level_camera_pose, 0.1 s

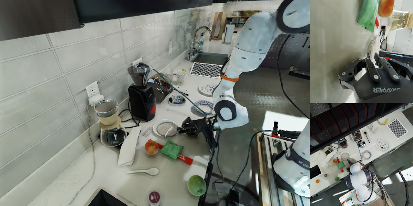R 124 610 626, -84 49 23, -46 -87 14, 22. Camera 640, -2 55 83, 100 3 0
R531653406416549523454413514022

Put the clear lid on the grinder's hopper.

R531652406416548523454413514022
